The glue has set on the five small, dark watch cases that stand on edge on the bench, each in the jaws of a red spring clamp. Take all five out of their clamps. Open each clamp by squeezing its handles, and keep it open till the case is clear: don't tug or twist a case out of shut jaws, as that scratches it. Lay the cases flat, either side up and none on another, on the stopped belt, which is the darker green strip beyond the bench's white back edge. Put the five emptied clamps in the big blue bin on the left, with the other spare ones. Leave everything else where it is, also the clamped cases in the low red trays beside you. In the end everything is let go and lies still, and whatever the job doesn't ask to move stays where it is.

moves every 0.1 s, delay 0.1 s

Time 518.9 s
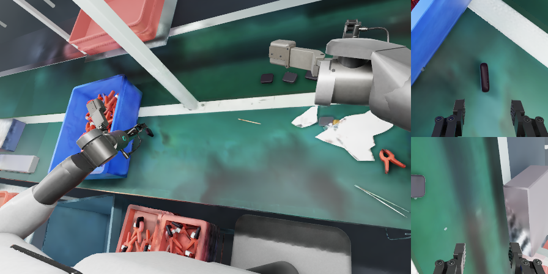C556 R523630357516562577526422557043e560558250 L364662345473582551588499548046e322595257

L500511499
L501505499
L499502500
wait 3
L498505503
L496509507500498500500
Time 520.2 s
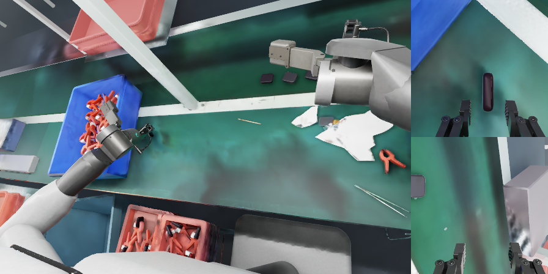C556 R523630357516562577526422557043e560558250 L359674352469582548585500553032e326605262

L496507507
L498504503500500500470e500495505
L500501501500500500471e500493505
L498498502501500501484
L499498502501500500491
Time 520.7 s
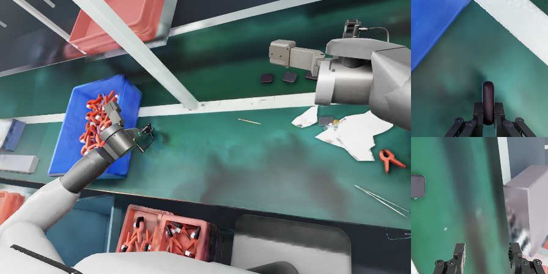C556 R523630357516562577526422557043e560558250 L359676353469582548585500553011e326604263

L502490501500500500491
L505480500500499500491
L510468501
L512462500
L509468502
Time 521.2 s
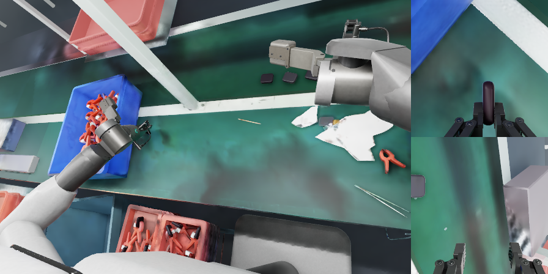C556 R523630357516562577526422557043e560558250 L362666352469583547584501554011e326602265

L505476503
L502488501
L500493502
hold
hold
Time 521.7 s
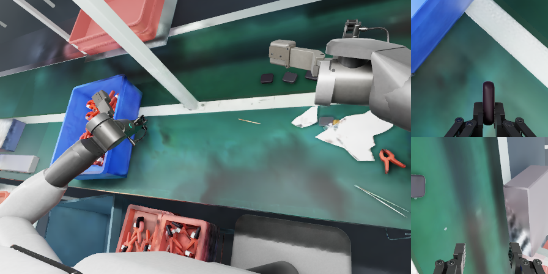C556 R523630357516562577526422557043e560558250 L363660353469582548584500554011e325596266

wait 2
L504500500501504501491
L508501499502508501491
L514503496502514502491
L517504494502517503491
L526504490503521505491
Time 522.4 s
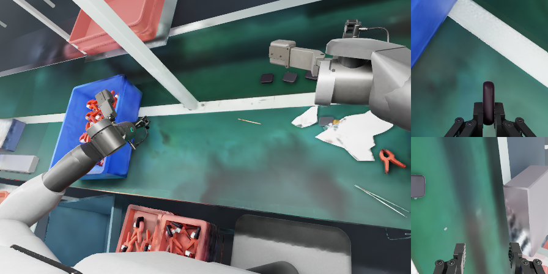C556 R523630357516562577526422557043e560558250 L369660353477579556593501538011e324595264

L531504487504524506491
L538505483503525507491
L539503482503524509491
L547502484503524510491
L551501486502524510491
